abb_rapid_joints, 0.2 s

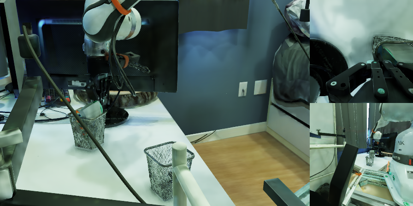R joints 6 49 11 -82 -3 130 -13, 687 206 111, -5 10 -99, -48 87 11, 4. Camera -189 719 514, 71 -60 -36, -65 -76 0
MoveAbsJ [6.2,49.3,11.3,-82.2,-3.3,129.7,-12.9], vmax, fine, tool0;
g_MoveTo 4.1;

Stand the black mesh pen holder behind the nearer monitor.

MoveAbsJ [6.2,49.6,11.1,-82.1,-3.3,129.3,-12.8], vmax, fine, tool0;
g_MoveTo 0.1;
